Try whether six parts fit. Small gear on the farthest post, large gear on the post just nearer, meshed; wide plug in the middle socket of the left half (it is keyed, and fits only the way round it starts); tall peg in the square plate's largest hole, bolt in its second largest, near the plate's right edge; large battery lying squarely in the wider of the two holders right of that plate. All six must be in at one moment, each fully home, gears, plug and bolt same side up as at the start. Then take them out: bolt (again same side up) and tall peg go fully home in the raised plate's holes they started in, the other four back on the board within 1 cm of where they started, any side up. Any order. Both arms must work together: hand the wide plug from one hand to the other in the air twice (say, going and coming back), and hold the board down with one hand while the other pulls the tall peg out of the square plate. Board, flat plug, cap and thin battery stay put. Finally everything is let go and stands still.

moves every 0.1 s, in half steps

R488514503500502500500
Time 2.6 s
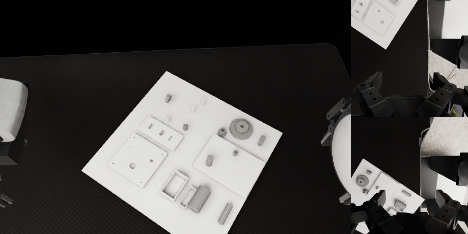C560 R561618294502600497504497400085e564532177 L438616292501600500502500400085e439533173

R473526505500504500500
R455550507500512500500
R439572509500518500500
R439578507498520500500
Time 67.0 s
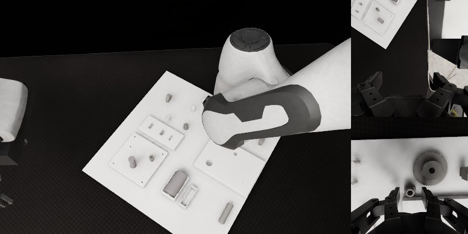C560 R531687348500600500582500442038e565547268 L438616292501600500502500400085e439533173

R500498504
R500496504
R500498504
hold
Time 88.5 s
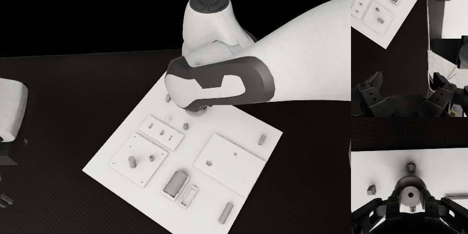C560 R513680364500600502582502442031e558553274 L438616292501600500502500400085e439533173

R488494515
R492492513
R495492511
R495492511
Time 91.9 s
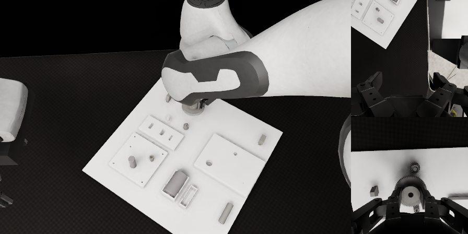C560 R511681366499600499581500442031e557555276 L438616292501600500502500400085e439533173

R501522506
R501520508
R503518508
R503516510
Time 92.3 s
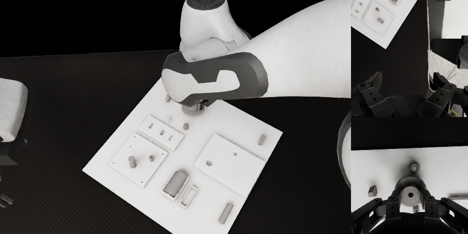C560 R511682365499600499581500442031e557556276 L438616292501600500502500400085e439533173

R503516510
R503514510
R501514510
R501514508
R501510506
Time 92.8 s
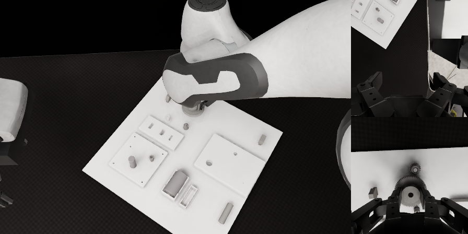C560 R512683366499600500581501442031e558556277 L438616292501600500502500400085e439533173

R502510504
R502506504
hold
R498496502
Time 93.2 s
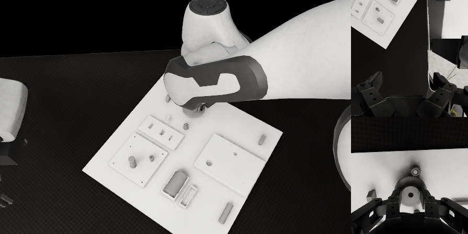C560 R512684366499600500581501442031e557557277 L438616292501600500502500400085e439533173

R498494502
R500494502
R502494500
R502494500
R500494500
R500496500
R500496500
R500496498
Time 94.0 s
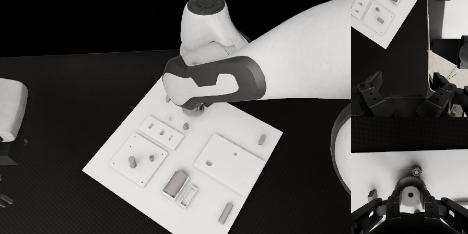C560 R512684367499600501582501442031e557557277 L438616292501600500502500400085e439533173

R500496498
hold
hold
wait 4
R500504498
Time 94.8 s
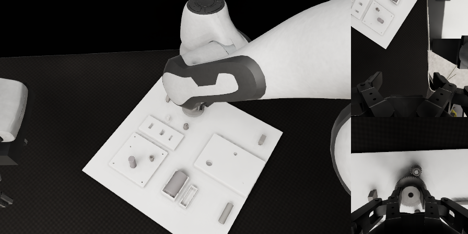C560 R512684367500600500581501442031e557557277 L438616292501600500502500400085e439533173

R502510498
R502512498
R500516498
R502520498
R502526498
R500530498
R500532498
R500534500
R498532500
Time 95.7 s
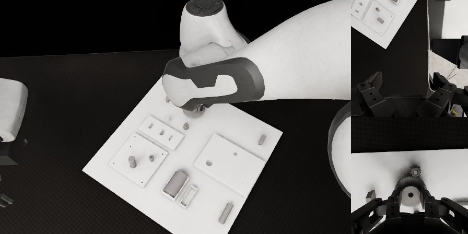C560 R512685366500600500581500442031e557558277 L438616292501600500502500400085e439533173

R498528502
R500526502
R500526502
R500526502
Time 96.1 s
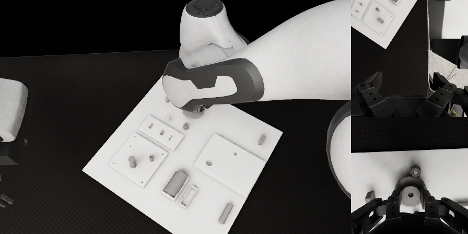C560 R512686366500600500581500442031e557558278 L438616292501600500502500400085e439533173

R500524502
R498516502
R498510502
R498510502
R500504500
R500498500
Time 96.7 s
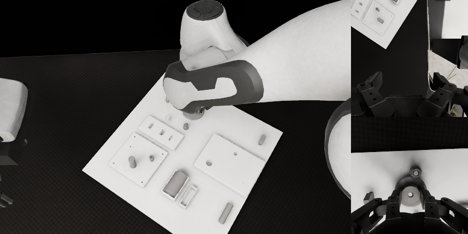C560 R512687366500600500581500442031e557559278 L438616292501600500502500400085e439533173

R500498500500500500520
R500498500500500500520
R500498500500500500520
R500498500500500500513
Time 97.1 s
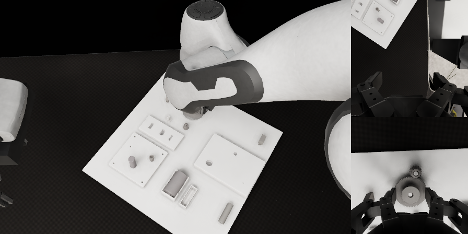C560 R512687366500600500581500442051e557559278 L438616292501600500502500400085e439533173

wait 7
R500484500
R500472500
R500458500
R500446496
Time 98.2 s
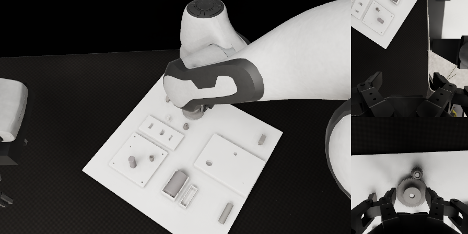C560 R512685368500600502581501442051e557558278 L438616292501600500502500400085e439533173

R514442481502498496500
R530442467505498494500
R554454446513496489500
R576466428520496484500
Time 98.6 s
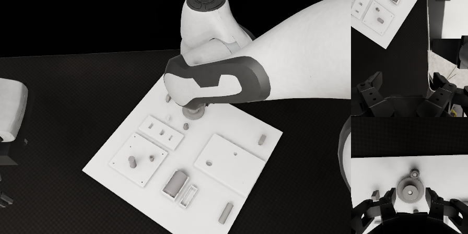C560 R514679367503600507582502443051e557553274 L438616292501600500502500400085e439533173

R585476423524496483500
R592482416526496481500
R590482413528496481500
R584482415528496483500
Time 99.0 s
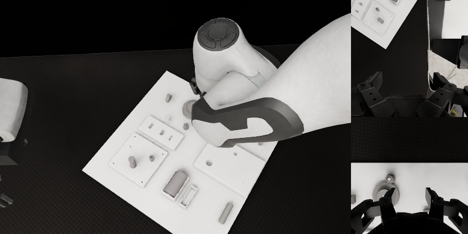C560 R527678360512597522584501446051e556545266 L438616292501600500502500400085e439533173

R582484415528498483500
R582484415528498483500
R580486418526498483500
R573490422524498485491
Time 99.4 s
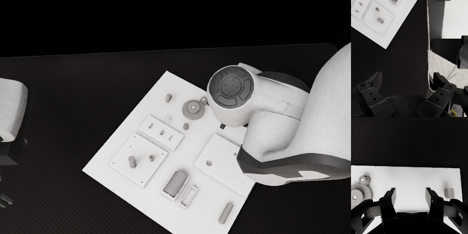C560 R539679351522590537585501448050e554540259 L438616292501600500502500400085e439533173

R566492431522498486491
R555492440519500490492
R544492451515500492500
R533490459513500493500
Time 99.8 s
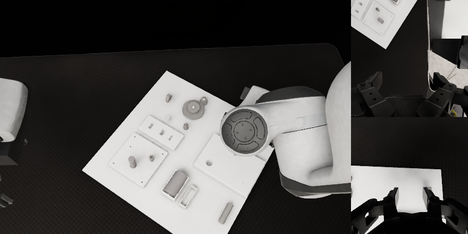C560 R548680344526585546586501450042e553538256 L438616292501600500502500400085e439533173

R528490467509500495500
R525492471507502495500
R525492473505502494500
R525494475505502494500
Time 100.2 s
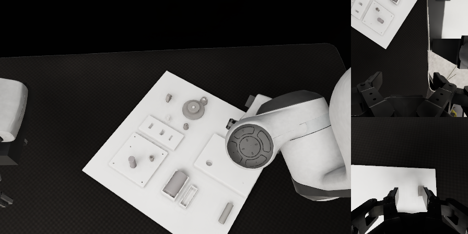C560 R550681342527583549587501450042e553537255 L438616292501600500502500400085e439533173

R523494474504502496500
R523494474504502496500
R523494474504502496500
R521492478
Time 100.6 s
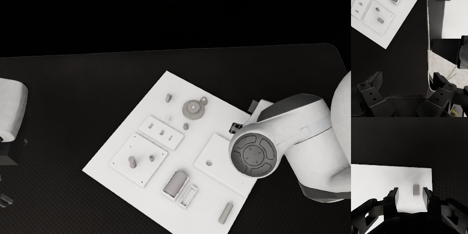C560 R552682340528582550587501451042e554537255 L438616292501600500502500400085e439533173

R516490482
R512488485
R512488485
R511488487
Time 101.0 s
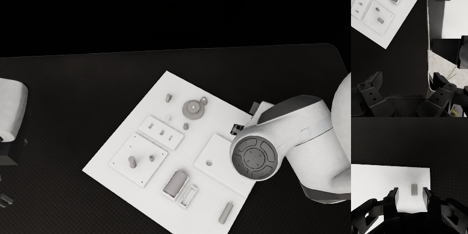C560 R553682339529581550587500450042e554537255 L438616292501600500502500400085e439533173

R509488487
R505490491
R503492494
R502496498
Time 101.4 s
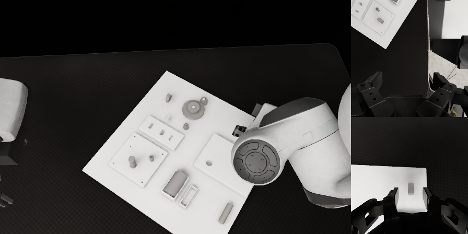C560 R554680338529581551586500450042e554536253 L438616292501600500502500400085e439533173

hold
R502504502
R502504502
R500504502
R500504502
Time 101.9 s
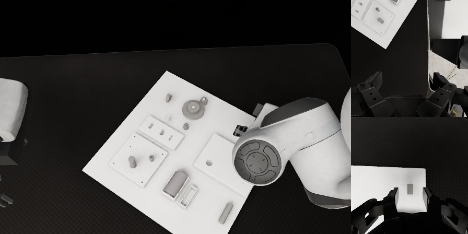C560 R554680338530581551586500449042e555536253 L438616292501600500502500400085e439533173

R498504502
R498504502
R498504502
R498504502
R498504502
R498504502
R498504502
R498504502
R500504502
R500504502
R500504502
R500514502
R500524502
R500522504
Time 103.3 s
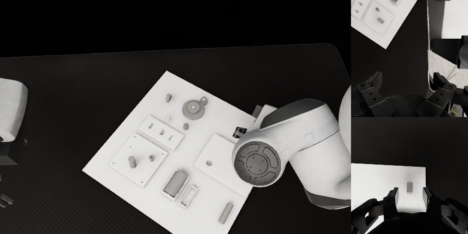C560 R554681337529581551587500450042e555536253 L438616292501600500502500400085e439533173

R499524506
R499522508
R497522508
R497518508
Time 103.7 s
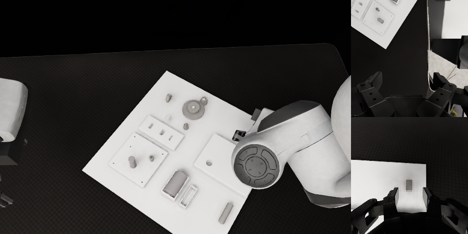C560 R554685337529581550587499451042e554538256 L438616292501600500502500400085e439533173

R497518508
R499518510
R499516510
R499512510
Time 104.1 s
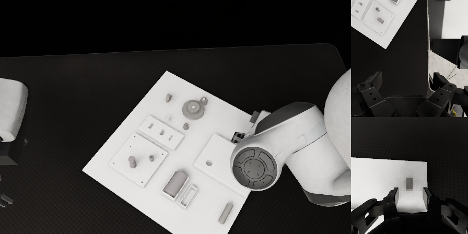C560 R554687337529582550587499451042e553539258 L438616292501600500502500400085e439533173

R499506508
R499502508
R499500508
R499500506
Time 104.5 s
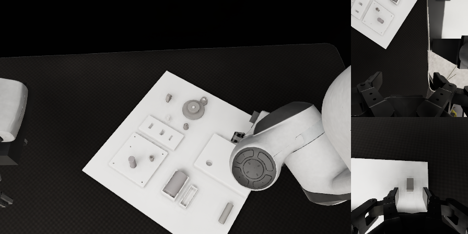C560 R554687338529581551587500450042e553540259 L438616292501600500502500400085e439533173

R500502504
hold
hold
hold
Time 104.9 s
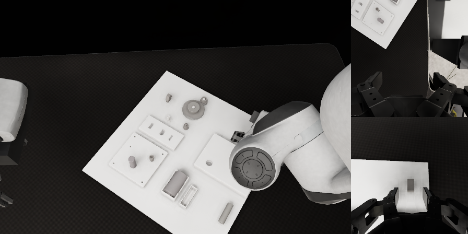C560 R554688338529581551586500450042e553540259 L438616292501600500502500400085e439533173

hold
hold
hold
R500498500500500500460
R500498500500500500460
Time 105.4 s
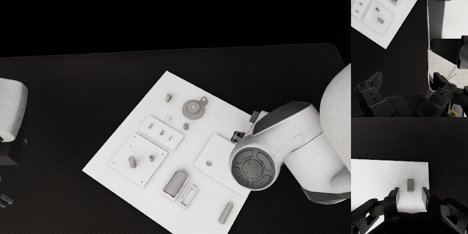C560 R554688338529581551586500450032e553540259 L438616292501600500502500400085e439533173

R500498500500500500460
R500498500500500500476
R500498500500500500489
R500498500500500500489
R500498500500500500489
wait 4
R500490498 L511508513500504500500
R500482498 L523516525498506500500
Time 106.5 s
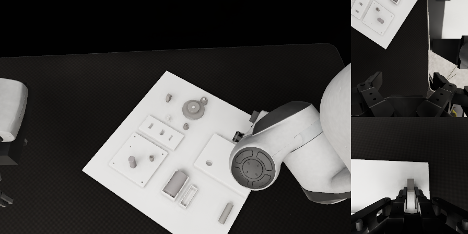C560 R554688338529581551586500450011e553540259 L438616292501600500502500400085e439533174

R494472499 L541530545496520500500
R488464499 L556544561494532497500
R486464496 L552542556492530497500
R462460496496484500490 L555548563489534495500
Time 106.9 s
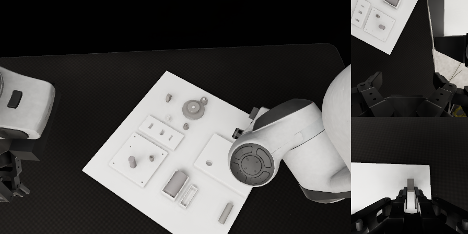C560 R553685340529581551586501450011e553539258 L444620298500600500490500401085e438530181

R439458491494472501490 L559550567489538495500
R439464489492474501490 L552542560491534493500
R427464490494468501490 L557544565491534493500
R417464491494464501490 L561548567489538493500
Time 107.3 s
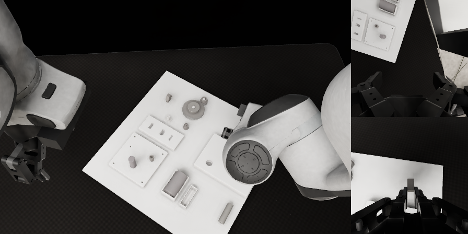C560 R544682339522582553592500462011e553538255 L450626305501600496473497404085e437526194

R426470492494466501490 L554540558491532493500
R420470495496464502490 L557546563491534491500
R416470499496460500490 L561550565491538491500
R426472498498464500490 L554544556491532491500
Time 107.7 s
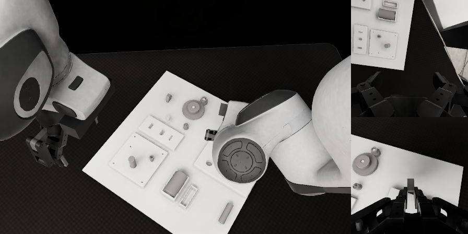C560 R533679339512584553597500477011e552537254 L457631312502600493456494410085e438524206

R420472499500460500490 L558546561491534491500
R414472498500456500490 L561550565491536491500
R426476500500462500490 L554544558493532491500
R421478501502460500490 L559548563493534491500
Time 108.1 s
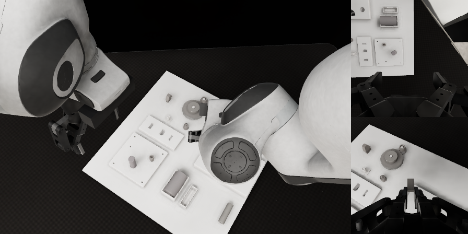C560 R521677339502583555600501496011e550537254 L463637319502599490441493419085e441525218

R413480500502458500490 L561552565491536489500
R426486500502464500490 L556546557493532489500
R419490501502464500490 L558550561493534489493
R415494501504462502490 L561554565493536489493
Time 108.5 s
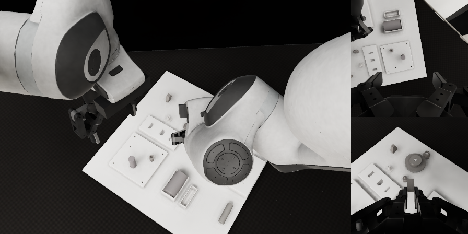C560 R509673340492581558599499516011e549537254 L470643326503599486428493431081e443527230

R428500500502468502490 L554548556493532489494
R431506502500478502490 L560552561493534489492
R439510503498486502490 L563556565491536487492
R452512501496490502490 L556548557493530489493
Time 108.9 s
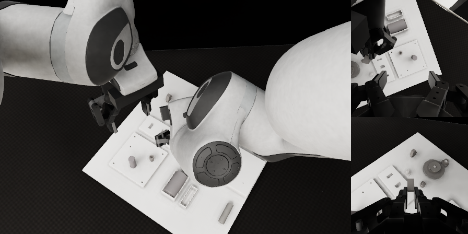C560 R499672340484580558597500526011e548538255 L476649334504599484417494444070e446531241

R468510498496492500490 L560552559493532489492
R480510498496494500490 L562554559491536487492
R488508497496496498490 L555546550491532489492
R492506495496496498490 L553546548491528489491
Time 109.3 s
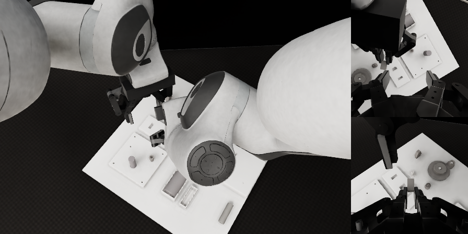C560 R497673340483580558596500527011e547539256 L483655341505598482409497459061e449536251

R492506495496496498490 L548542542491526491491
R492506495496496498490 L544538537491524491493
R494506497 L541534533491520491500
R498504500 L531526526493514493500
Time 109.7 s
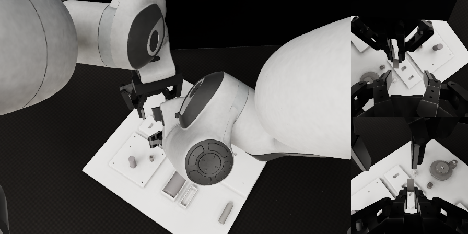C560 R496673340483580557596500528011e546540256 L488660346506598480405499468053e451541258

L526522519494510495495
L525520515494506495495
L523518513494504497495
L523518511494504497500
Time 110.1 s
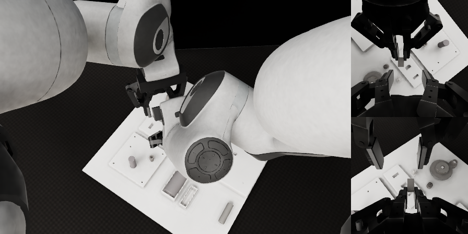C560 R496674340483581556596500529011e546540257 L491662348506598479404500470048e452543261

L523520511494502497500
L523520511494502497500
L521520510494502497500
L517516508
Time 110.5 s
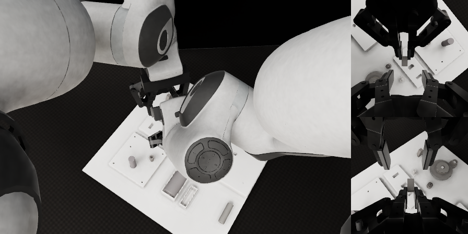C560 R496674340483581556596500529011e546540257 L492664349506598479404500471048e453545263

L513512506
L512508503
L510506501
L510506501
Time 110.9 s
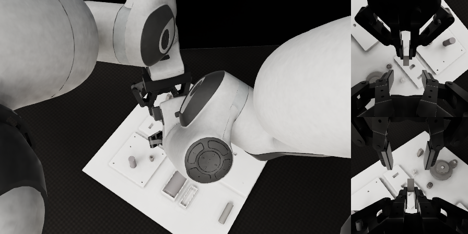C560 R496674340483581556596500529011e546540257 L493665350506597478404500471048e453546264

L508504501
L504504500
hold
hold
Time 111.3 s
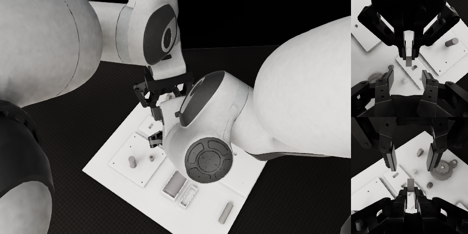C560 R496674340483581556596500529011e546540257 L494666350507597476404500472048e454547265

hold
L496498500
L496498500
L496498500
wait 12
L501508494
L503516490
L503516490
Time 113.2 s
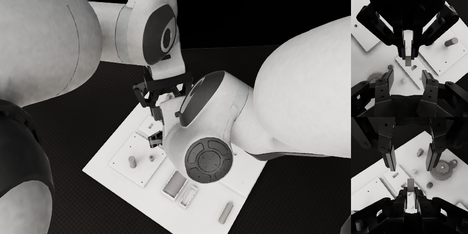C560 R496674340483581556596500529011e546540257 L494666350507597476404500472048e454547265

L503524488
L501528490
L501530492
L503532494
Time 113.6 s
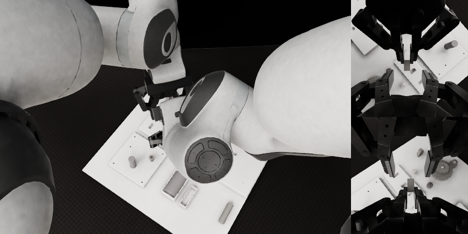C560 R496674340483581556596500529011e546540257 L494667348507597475404499472048e454547265

L504534496
L506534499
L506534499
L506530503
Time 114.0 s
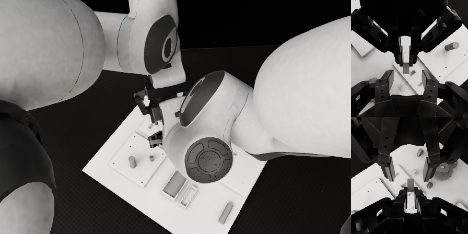C560 R496674340483581556596500529011e546540257 L494669347507597475404499472048e454547265

L506526505
L506522505
L505520507
L505520507
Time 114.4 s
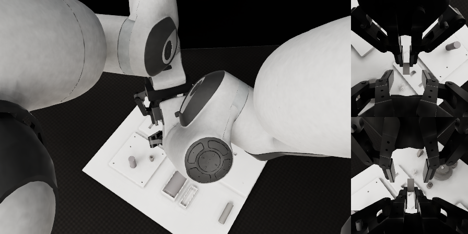C560 R496674340483581556596500529011e546540257 L494670347507597476404500472048e454548265

L504518504
L504514502
L502506500
hold
